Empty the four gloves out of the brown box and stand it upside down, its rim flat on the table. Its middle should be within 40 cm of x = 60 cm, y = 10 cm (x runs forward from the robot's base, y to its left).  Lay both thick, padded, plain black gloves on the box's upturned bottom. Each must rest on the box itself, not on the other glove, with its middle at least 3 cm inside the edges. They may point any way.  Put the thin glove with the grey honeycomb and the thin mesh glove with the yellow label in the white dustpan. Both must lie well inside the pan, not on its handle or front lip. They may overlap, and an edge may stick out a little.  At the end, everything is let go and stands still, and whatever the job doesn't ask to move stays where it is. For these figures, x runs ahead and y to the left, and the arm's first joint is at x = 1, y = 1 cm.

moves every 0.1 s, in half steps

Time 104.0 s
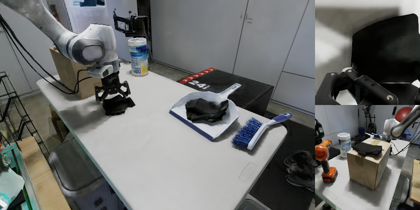C532 R447608417500600500594500535088e382471351

R500502500498500500460
R500500500498500500460
R497504497498500500460
R496506493496502501460
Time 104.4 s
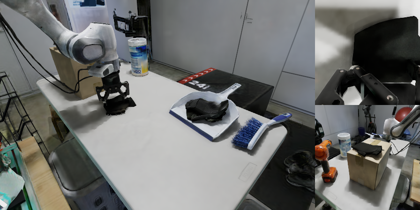C532 R447607418500600501594500535071e382471351

R496506493496502501460
R496506493496502501460
R496506493
R496506493
R496506493
R496506493
R496506493
R496506493
R496506493
R496506493
R496496493
R496486493
R496462493
R496442493
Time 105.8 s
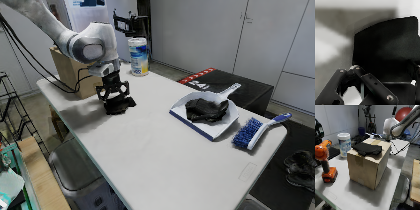C532 R448606419500600501594499535071e381470350

R496410491
R493384489
R493364487
R492354485
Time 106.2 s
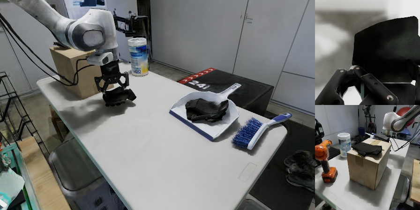C532 R448595420500600500593500536071e380469344

R491386482
R493424479
R492460477496504499490
R494480477494504500490
